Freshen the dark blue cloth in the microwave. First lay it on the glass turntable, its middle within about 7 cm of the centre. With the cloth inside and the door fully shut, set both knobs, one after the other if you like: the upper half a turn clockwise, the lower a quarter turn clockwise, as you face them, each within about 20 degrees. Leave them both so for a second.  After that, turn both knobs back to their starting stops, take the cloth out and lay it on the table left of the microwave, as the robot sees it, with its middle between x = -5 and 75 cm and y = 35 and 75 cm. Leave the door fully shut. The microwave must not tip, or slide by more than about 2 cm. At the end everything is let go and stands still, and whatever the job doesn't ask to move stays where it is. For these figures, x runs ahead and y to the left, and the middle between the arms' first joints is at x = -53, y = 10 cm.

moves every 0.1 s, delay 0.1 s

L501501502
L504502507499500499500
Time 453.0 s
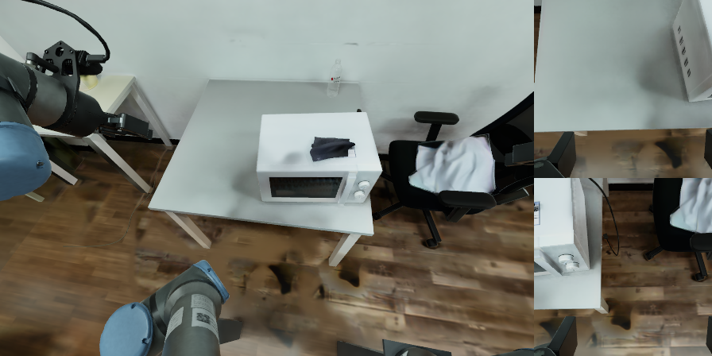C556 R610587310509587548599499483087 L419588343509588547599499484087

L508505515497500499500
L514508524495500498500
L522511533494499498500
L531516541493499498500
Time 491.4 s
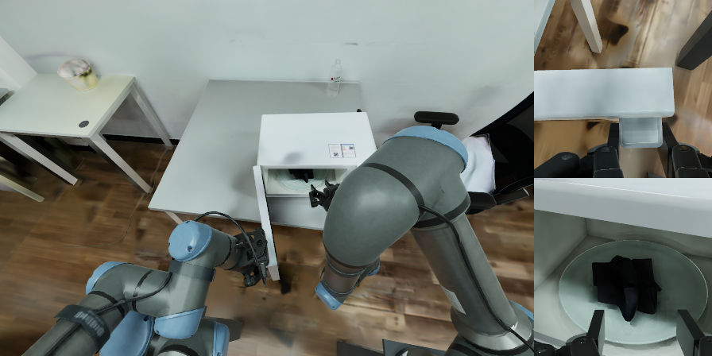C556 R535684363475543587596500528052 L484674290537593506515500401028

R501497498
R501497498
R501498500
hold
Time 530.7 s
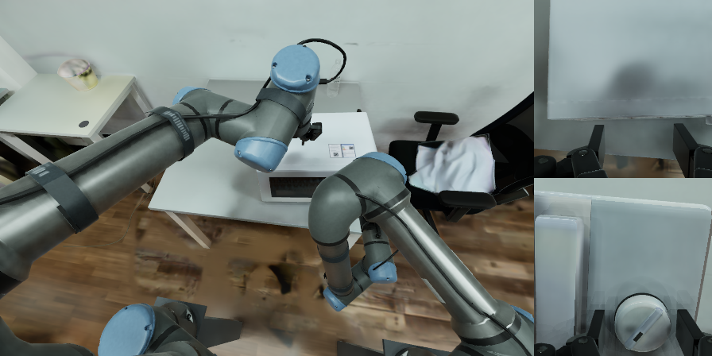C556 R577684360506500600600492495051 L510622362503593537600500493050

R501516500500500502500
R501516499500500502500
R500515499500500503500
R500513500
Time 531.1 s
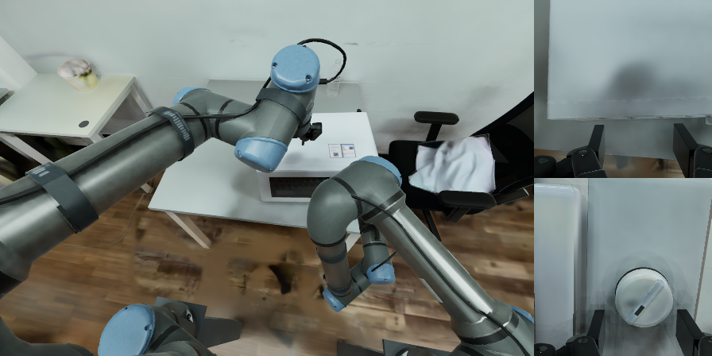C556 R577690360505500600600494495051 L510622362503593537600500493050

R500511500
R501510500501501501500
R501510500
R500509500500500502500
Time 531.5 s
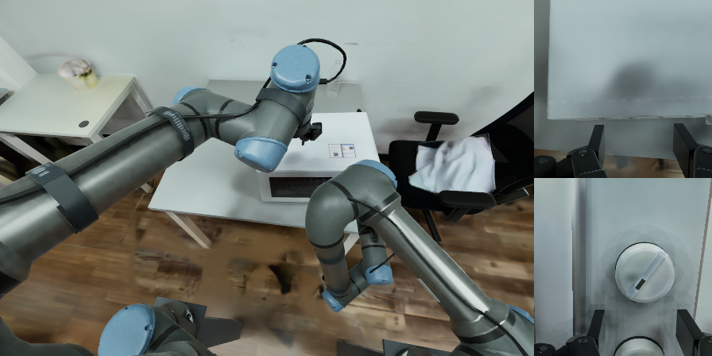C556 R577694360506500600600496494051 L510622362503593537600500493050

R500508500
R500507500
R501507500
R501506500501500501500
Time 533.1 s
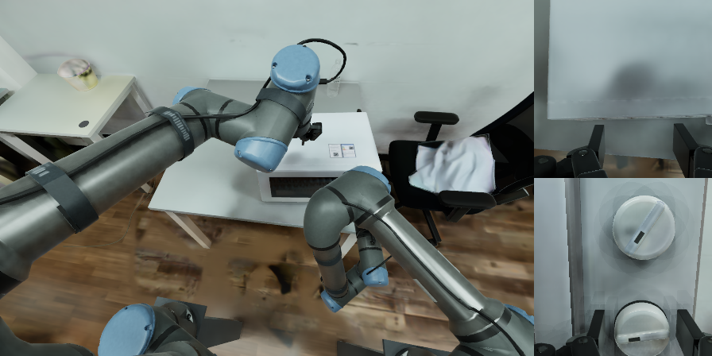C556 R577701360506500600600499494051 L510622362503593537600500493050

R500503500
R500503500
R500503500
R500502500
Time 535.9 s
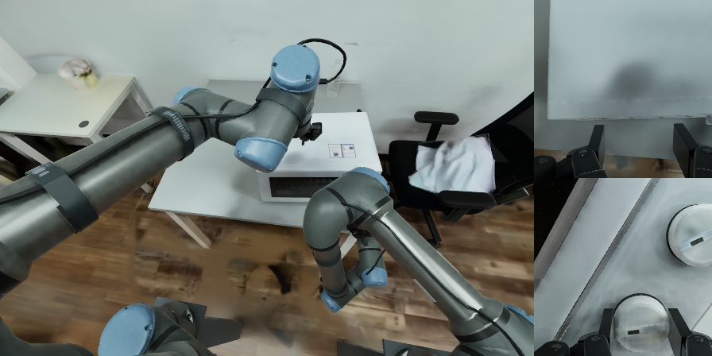C556 R577702360505500600575434496039 L510622362503593537600500493050

R500500500497500447500
R500500500497500448500
R500500500497500448500
R500500500497500448500
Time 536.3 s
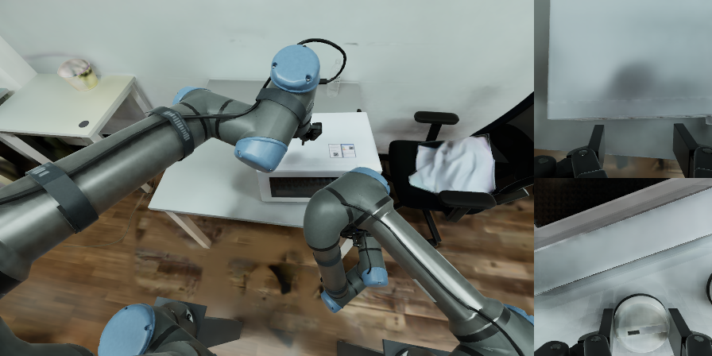C556 R577702360505500600525403499039 L510622362503593537600500493050

R500500500498500467512
R500500500499500486512
R500500500500500500512
hold
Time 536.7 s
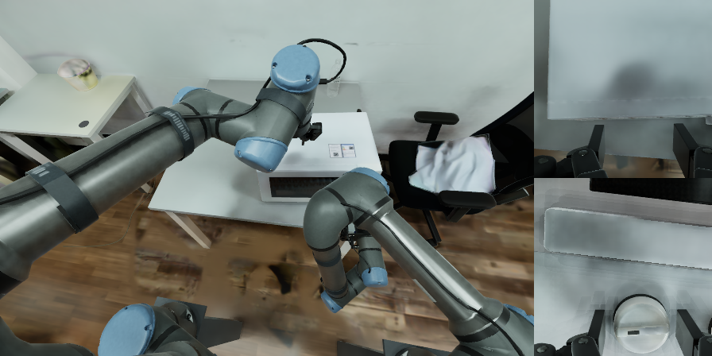C556 R577702360506500600489401501051 L510622362503593537600500493050

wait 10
R501500494
R501499488500500501500
R500499483
R500500488
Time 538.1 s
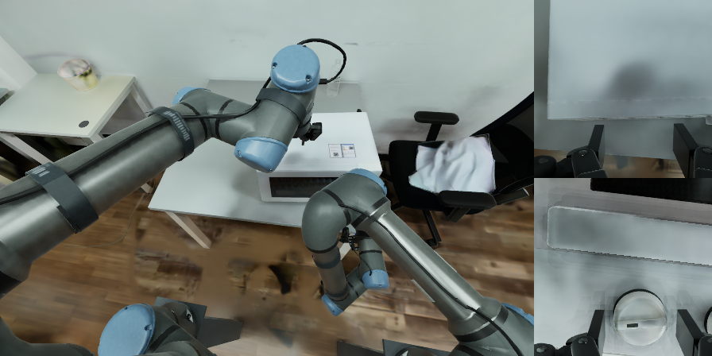C556 R577702358505500600489401501051 L510622362503593537600500493050

R504498490498500507500
R508495492496501514500
R507495494497500512500
R508494496497500513500
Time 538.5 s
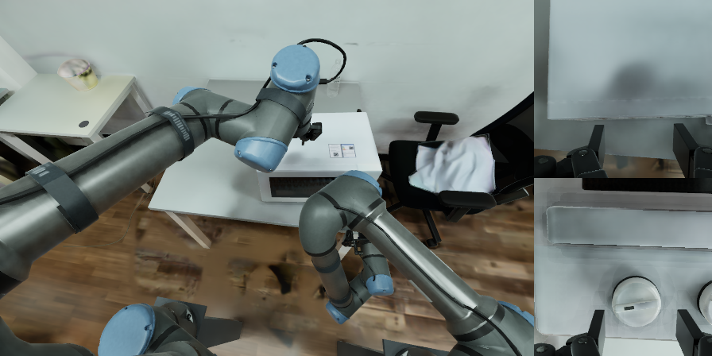C556 R578701354506504600499400504051 L510622362503593537600500493050

R510493495496500516500
R513491493494501522500
R512490494495501521500
R513490494495500521500
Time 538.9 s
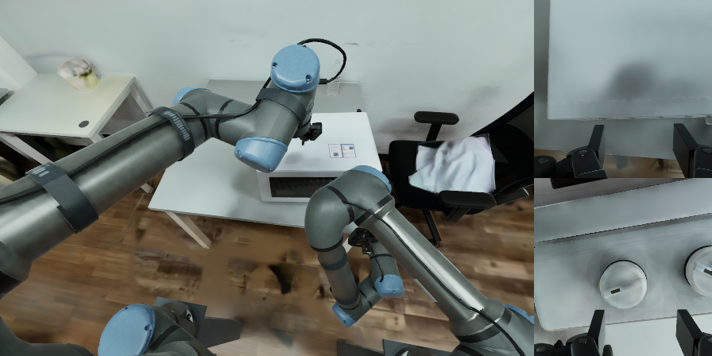C556 R582699352504510599520403509051 L510622362503593537600500493050

R513490494495500521500
R513491494495500522500
R512491494495501521500
R513491494494500521500
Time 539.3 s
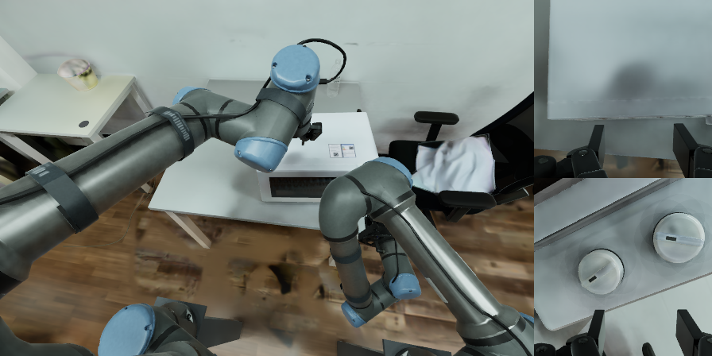C556 R587696349501517598546412515051 L510622362503593537600500493050

R513490494494500521500
R513490494495500522500
R512490493495501521500
R513491493495501521500
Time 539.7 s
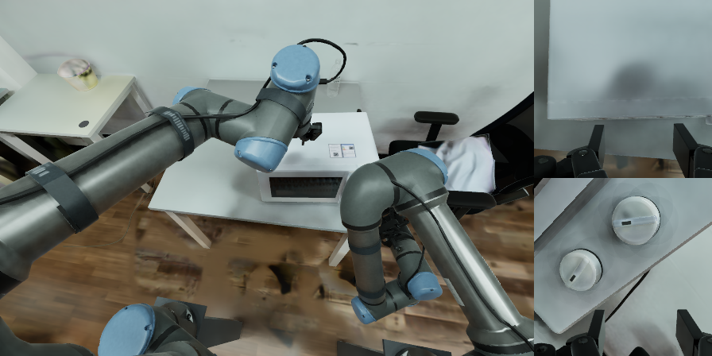C556 R591692347495524597567429521051 L510622362503593537600500493050

R513491494494500521500
R513491494495500522500
R513490494495500522500
R513490493495501521500
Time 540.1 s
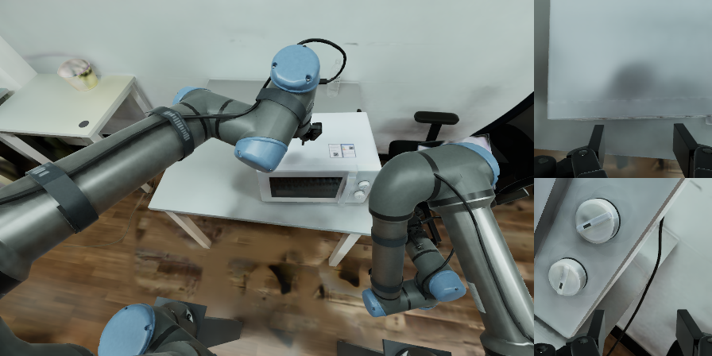C556 R596689345488528595584451525051 L510622362503593537600500493050

R513490493494500521500
R512490493494500521500
R513490494495500521500
R513490494495501521500
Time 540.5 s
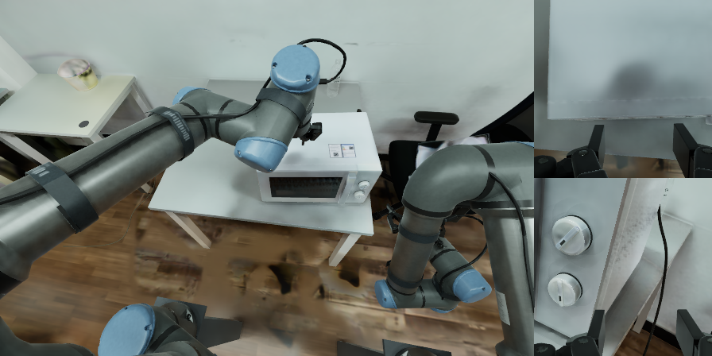C556 R600686342480531593594477527051 L510622362503593537600500493050

R513490494495501521500
R508493496497500514500
R503496498499500506500
hold
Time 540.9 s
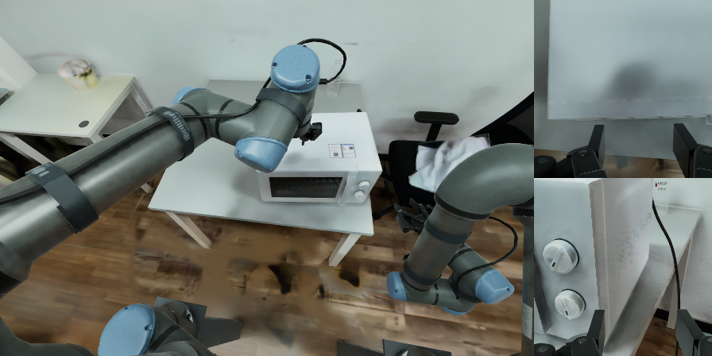C556 R604683340474531592596500527051 L510622362503593537600500493050

hold
hold
hold
L511507502
L541527505
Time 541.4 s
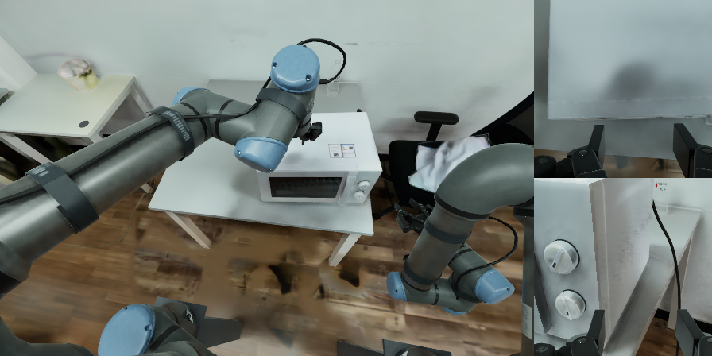C556 R604683340474531592596500527051 L510623362503593537600500493050

L580555505
L609581497500499500500
L616595484
L603592475
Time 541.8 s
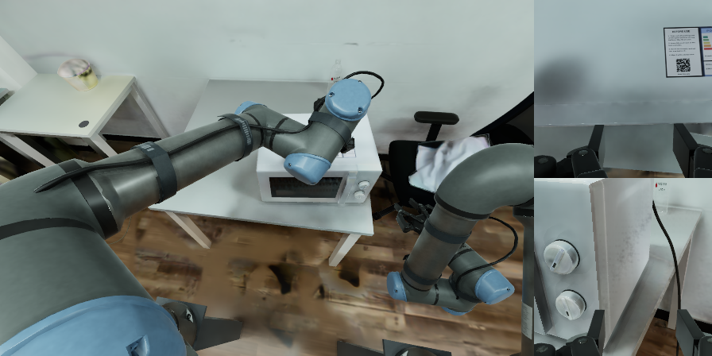C556 R604683340474531592596500527051 L539644362502593537600500494050

L569567477
L531533487
L508508496
hold
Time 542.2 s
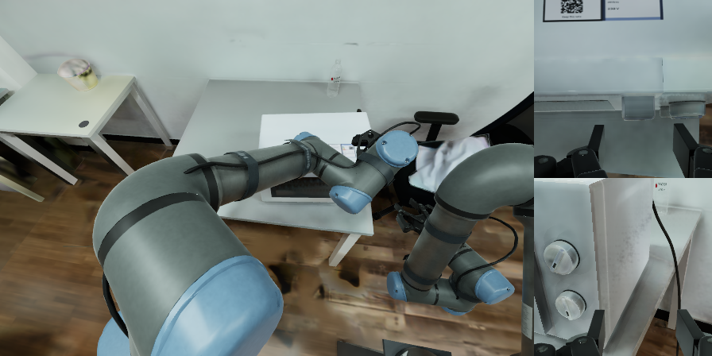C556 R604683340474531592596500527051 L562665355502593537600500494050

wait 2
L500506503
L500511505
L500515508
L500516507
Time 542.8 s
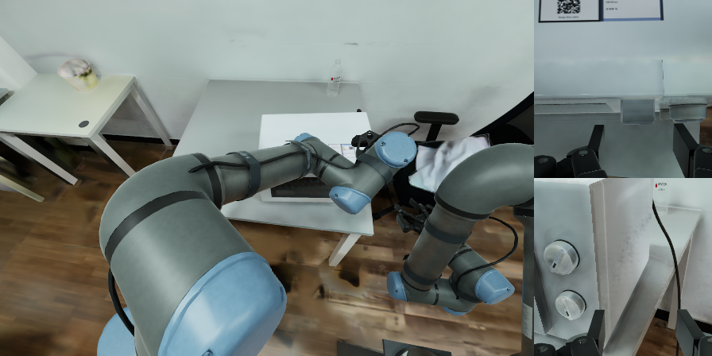C556 R604683340474531592596500527051 L562667356502593537600500494050

L500516508
L501515507
L500513507
L500508504500500500460
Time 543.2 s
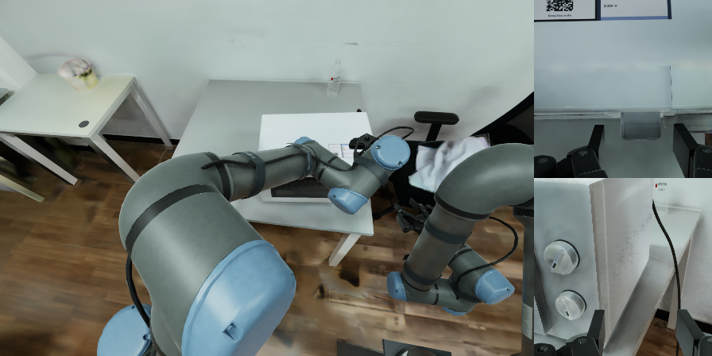C556 R604683340474531592596500527051 L562673359502593537600500494050

L500503502500500500460
L500501501500500500460
L500501501500500500466
L499501501500500500472
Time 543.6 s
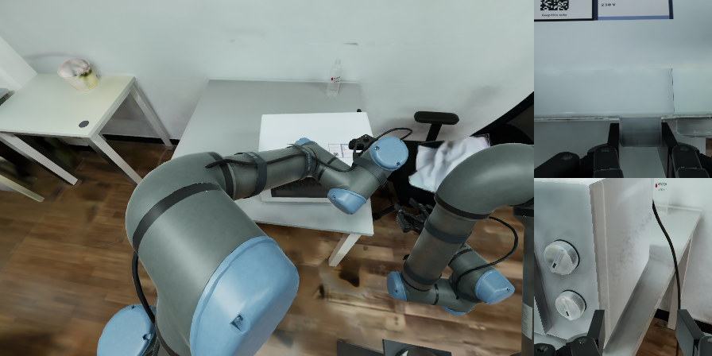C556 R604683340474531592596500527051 L562674359502593537600500494028

L499501501500500500472
L499500501500500500472
L499500501
L499501501
L499501501
L499501501
L498500495500502500490
L497500489500504500490
L495501483500506501490
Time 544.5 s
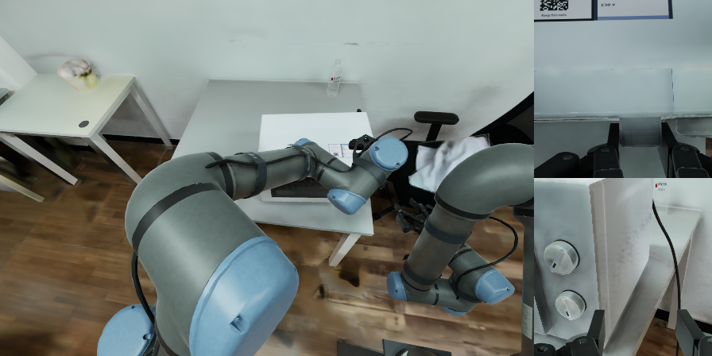C556 R604683340474531592596500527051 L562674359503593537600499493028

L495501483500506501490
L495501483500506501490
L495500484500505500490
L495501483500505500490
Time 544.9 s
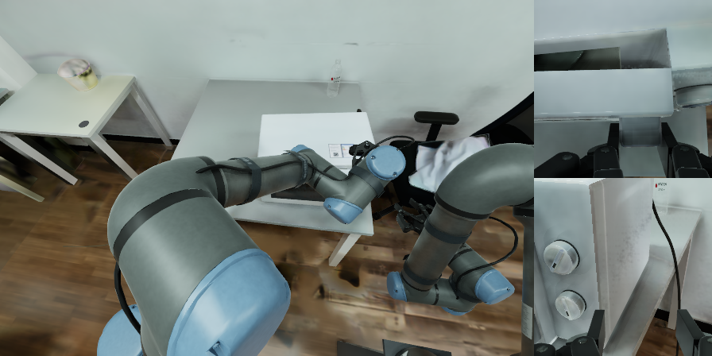C556 R604683340474531592596500527051 L561674353505593537599500486028

L495501486500505500490
L495501486499505500490
L494500485499505501490
L493500484499505501490
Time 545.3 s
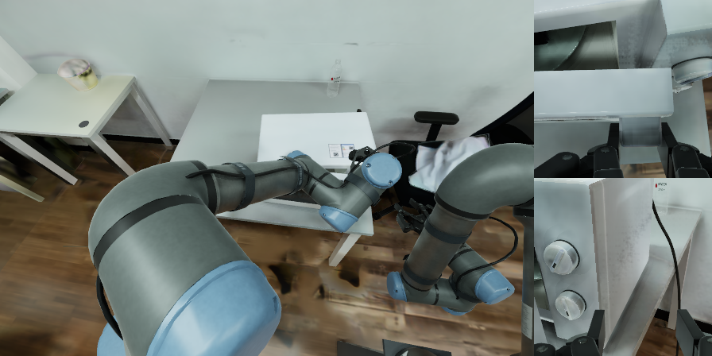C556 R604683340474531592596500527051 L559674348508593537598500480028

L493500484500506501490
L493501485500506500490
L493500484500506500490
L493501484500505500490
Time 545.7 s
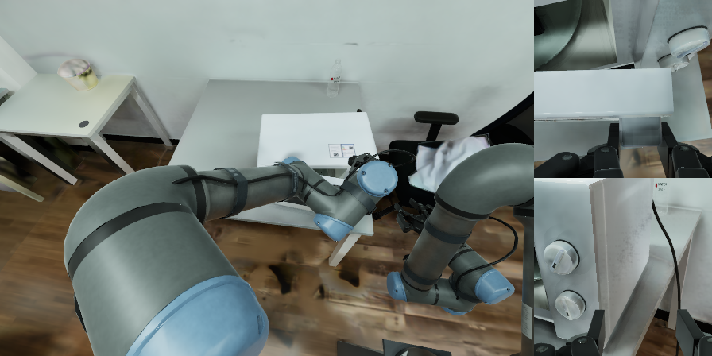C556 R604683340474531592596500527051 L557674342510593536596500472028

L493500486500505500490
L493500487500505500490
L492501486500505500490
L491500486500505500490
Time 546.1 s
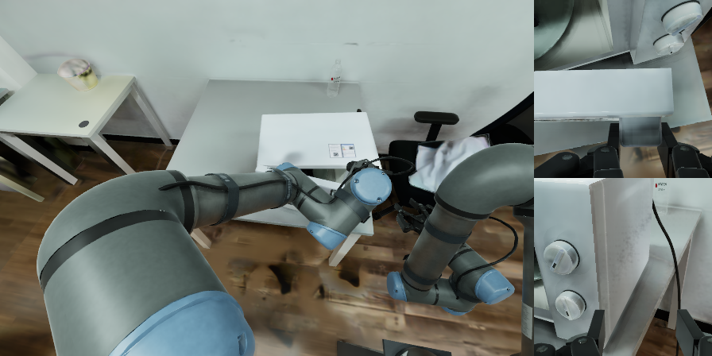C556 R604683340474531592596500527051 L555674336513593535594500466028

L491500485500505500490
L491501485500506501490
L491500486500506501490
L490500486500506501490
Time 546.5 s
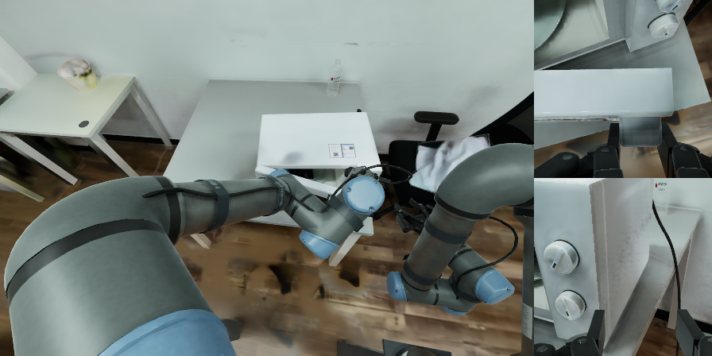C556 R604683340474531592596500527051 L552674332515593534592500460028

L492500488500505500490
L491500488500504500490
L491500488500505500490
L489500486500505500490
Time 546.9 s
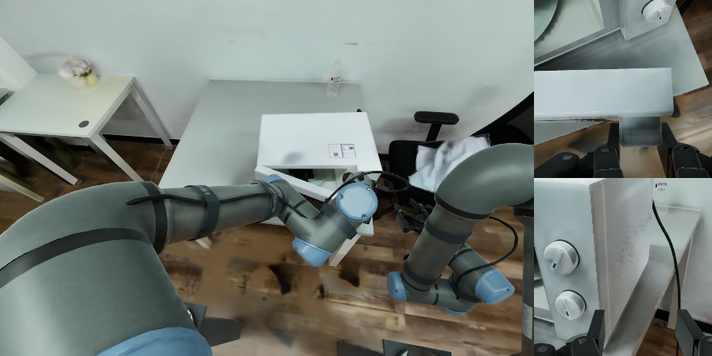C556 R604683340474531592596500527051 L549674326518593533588500453028

L489500487500506500490
L489500487500505500490
L489500487500506500490
L489500487500505500490
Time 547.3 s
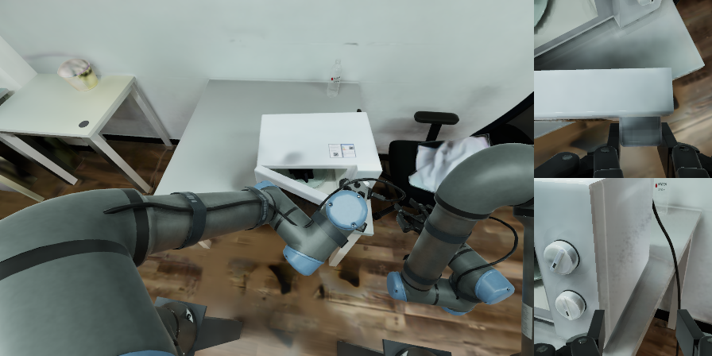C556 R604683340474531592596500527051 L546674322520593532585500448028

L490500489500505501490
R496500501 L490500490500505501490
R491500502 L489500490500505500490
R487500503 L488500488500505500490
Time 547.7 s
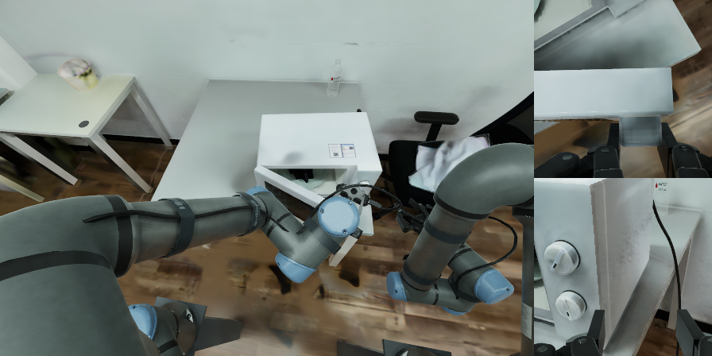C556 R603683340474530592596500527051 L543674318521593531582500442028

R487501503 L488500489500505500490
R487502503 L487500489500506500490
R488502502 L487500489500506500490
R488502502499499500500 L487500489500505500490
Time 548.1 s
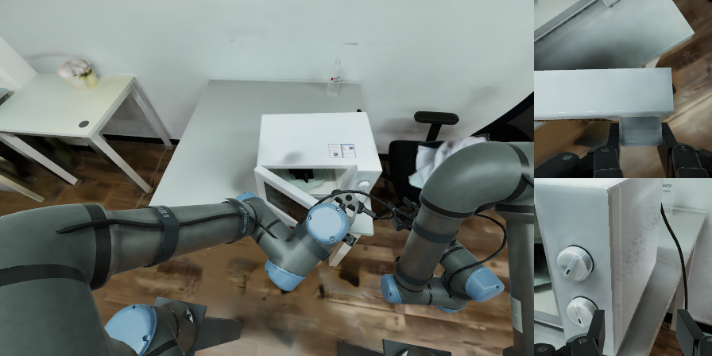C556 R598683342474530592596500527051 L539674314524593529577500436028

R490501501 L489500491500504501490
R489501502 L489500491500505500490
R488500502 L488500491500505500490
R487501503 L486500490500506500490
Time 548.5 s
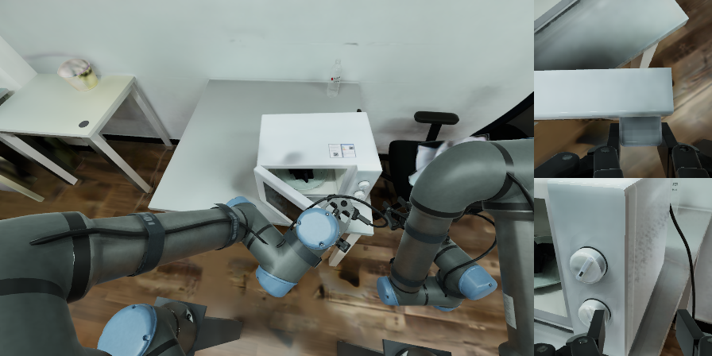C556 R594683342473531591596500528051 L535674310526593527573500432028

R488501502 L486500490500505500490
R488502503 L486500490500505500490
R487501502 L486500491500505500490
R487502503500499500500 L486500491500506500490
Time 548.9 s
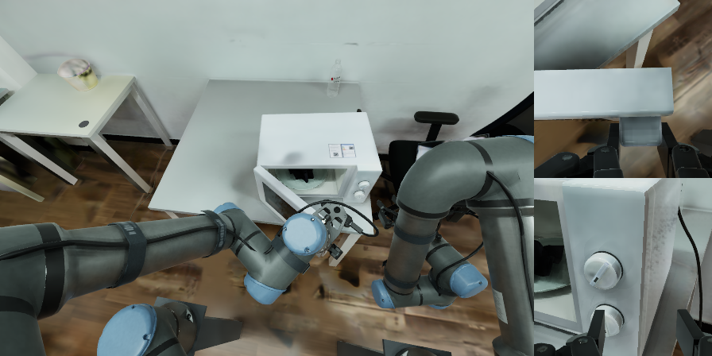C556 R590683344473531591596500528051 L530674306528593525568500427028

R490501502 L488500492500505500490
R490502502 L487500493500505500490
R489501502 L487500493500505501490
R487501502 L485500492500505500490
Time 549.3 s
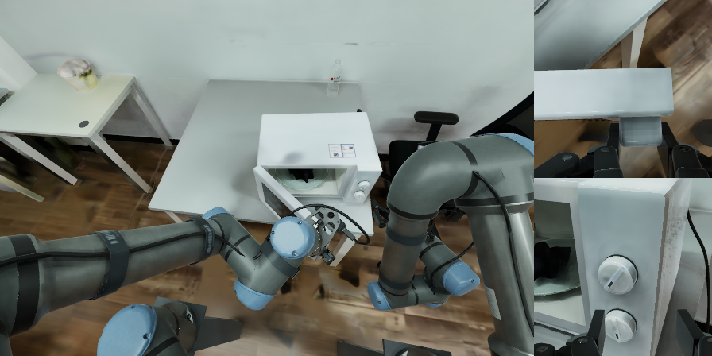C556 R585683345473531591596500529051 L526674303529593523563500422028

R488501502 L485500492500505500490
R487501502 L484500492500505500490
R487502502 L484500493500506501490
R487501503 L484500493501505500490
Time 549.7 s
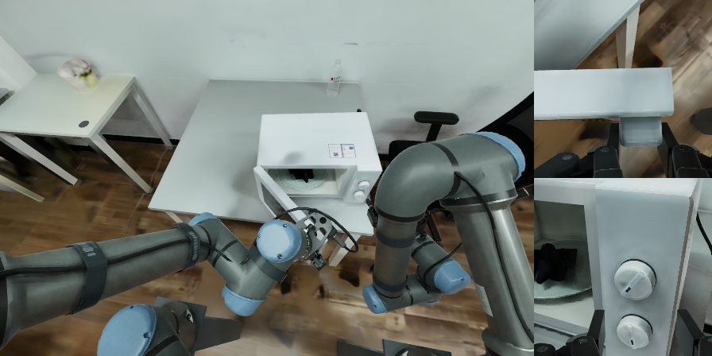C556 R581683346473531591596500529051 L521674300531593521557499418028

R490501502 L487500494500504500490
R490501502500499500500 L487500495500504500490
R489501502 L486500495500505501490
R487501503 L484500494501506500490
